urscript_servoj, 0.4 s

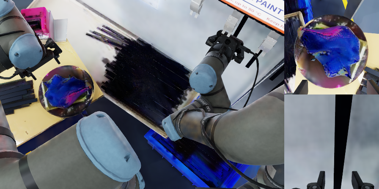R joints -59 -111 -137 15 39 46, 585 -273 982, 72 -49 -48, -56 -83 1, 45. L joints -54 -92 -111 -74 89 175, 437 368 1017, -12 -10 -99, -65 76 0, 88. Camera 44 39 1903, 33 1 -94, 2 -100 0
servoj([-1.0286, -1.9452, -2.3967, 0.2699, 0.6782, 0.8059]) # right
rq_move(125) # right
servoj([-0.9511, -1.6121, -1.9411, -1.2914, 1.5468, 3.0584]) # left
rq_move(0) # left

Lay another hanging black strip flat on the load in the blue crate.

servoj([-1.0512, -1.9719, -2.3757, 0.2964, 0.6979, 0.7841]) # right
rq_move(255) # right
